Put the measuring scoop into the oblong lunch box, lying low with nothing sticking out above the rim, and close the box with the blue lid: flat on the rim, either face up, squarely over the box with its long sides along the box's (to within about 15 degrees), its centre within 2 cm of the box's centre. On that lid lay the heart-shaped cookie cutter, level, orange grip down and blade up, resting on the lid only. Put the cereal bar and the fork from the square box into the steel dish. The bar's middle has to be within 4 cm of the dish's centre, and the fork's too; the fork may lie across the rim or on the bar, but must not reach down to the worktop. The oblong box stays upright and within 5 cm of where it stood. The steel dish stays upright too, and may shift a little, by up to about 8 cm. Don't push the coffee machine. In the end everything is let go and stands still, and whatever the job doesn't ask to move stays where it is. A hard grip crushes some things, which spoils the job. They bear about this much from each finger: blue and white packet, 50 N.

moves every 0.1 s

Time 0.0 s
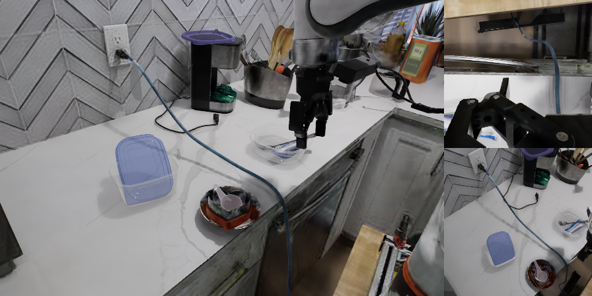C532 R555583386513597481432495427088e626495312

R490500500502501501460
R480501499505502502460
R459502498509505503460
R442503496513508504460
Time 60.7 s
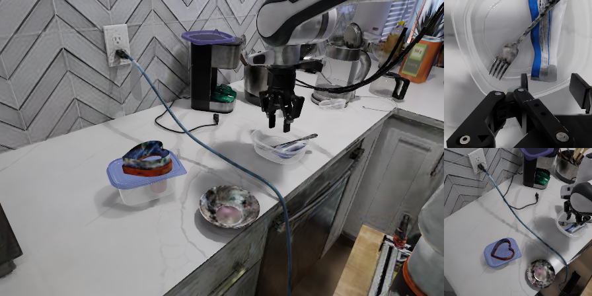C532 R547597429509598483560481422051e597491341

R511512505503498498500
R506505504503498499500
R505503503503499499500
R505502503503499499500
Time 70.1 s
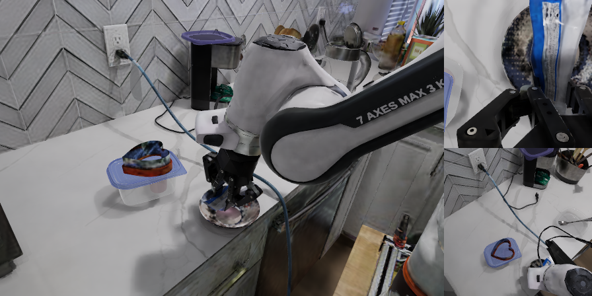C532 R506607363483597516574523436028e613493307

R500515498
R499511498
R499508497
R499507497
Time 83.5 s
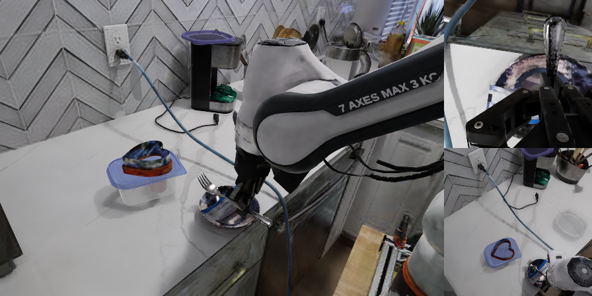C532 R517610361494600504442500419008e611498295

R502504502
R502504502
R503503501501500501514
R502502500501500501513
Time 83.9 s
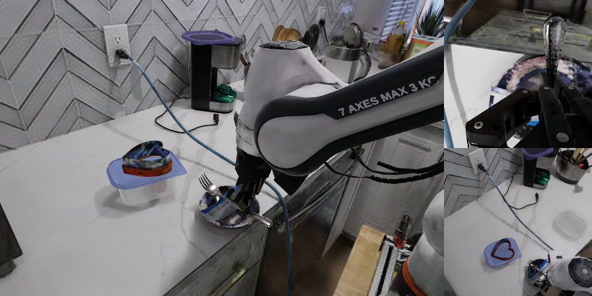C532 R517611361493600505441500419013e611498295

R501500499500499500512
hold
hold
hold
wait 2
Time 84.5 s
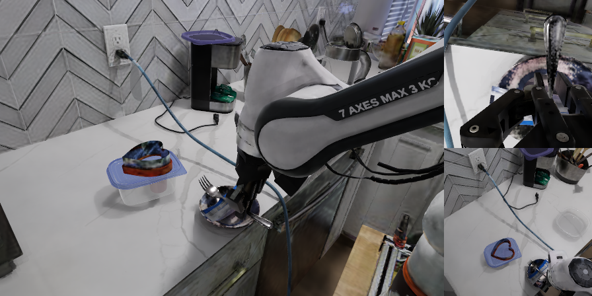C532 R517611361493600505441500419021e611498294

R501490499
R501480500
R501461500
R502445500
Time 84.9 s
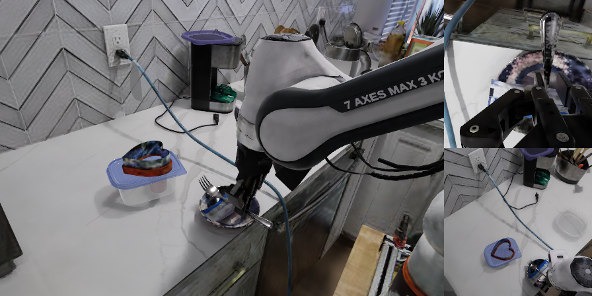C532 R516606361492600505442499419021e613499293

R515433503499500498500
R528427507499500496500
R542436511498500495500
R550447513497500494500
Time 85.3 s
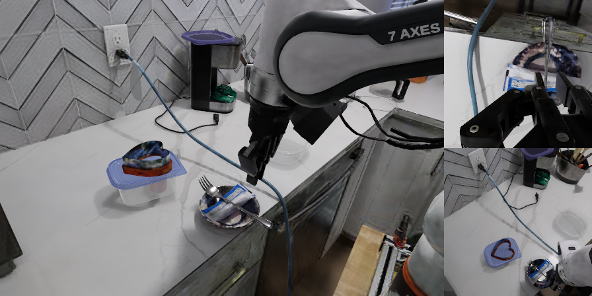C532 R523587363494600503442499419021e620503287

R546464512497500494500
R539475510497500494500
R525486508498500495500
R516491506499500496500
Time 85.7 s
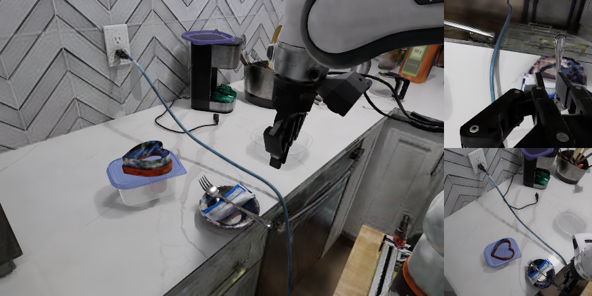C532 R532580364497600500442499418021e625506284

R510495506499501496500
R509496505500501497500
R508496506500501497500
R508495506500501497500
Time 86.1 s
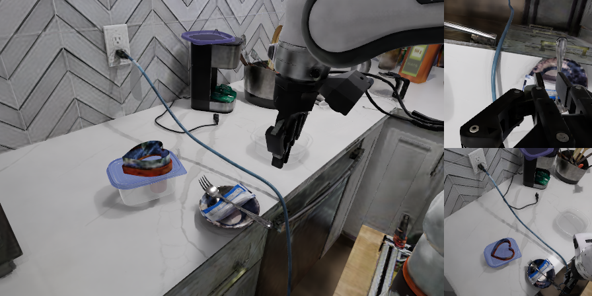C532 R533580364498600500442499418021e625506284

R507496505
R504497504
R502498503
hold
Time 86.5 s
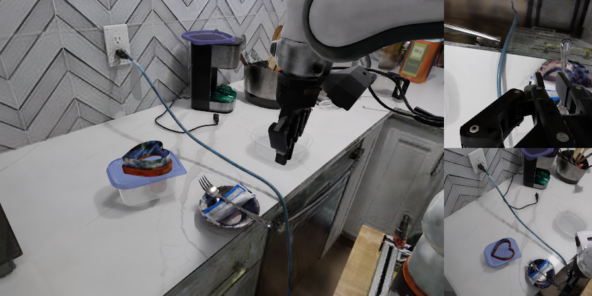C532 R535579365500600500441500419021e624506284

hold
hold
hold
hold
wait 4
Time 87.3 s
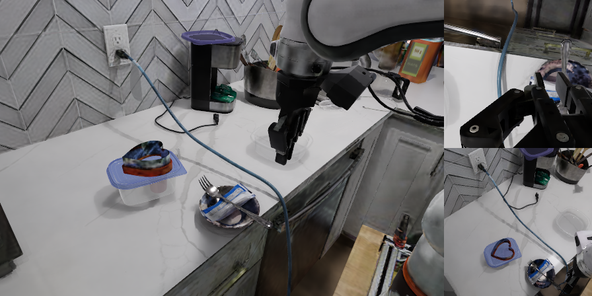C532 R534579365500600500441500419021e624506284

hold
hold
hold
hold
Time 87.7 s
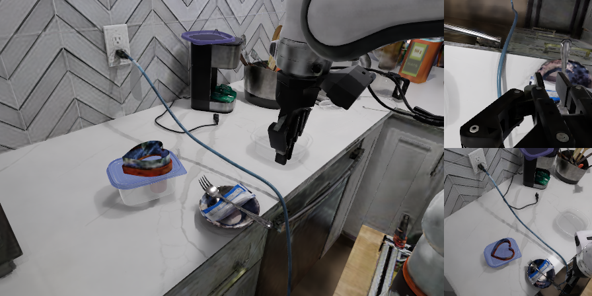C532 R534579365500600500442500419021e624506284

hold
hold
hold
hold
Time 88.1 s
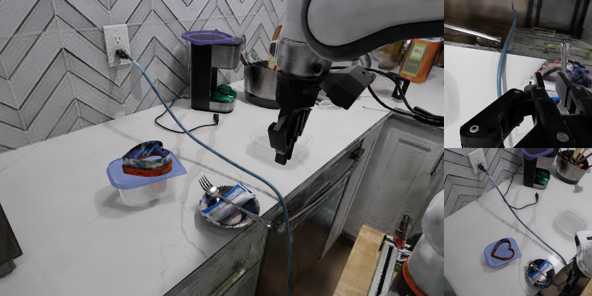C532 R534579365500600500442500419021e624506284

hold
hold
hold
hold
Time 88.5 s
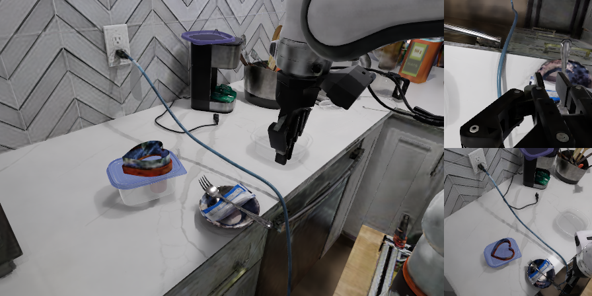C532 R534579365500600500442500419021e624506284

done
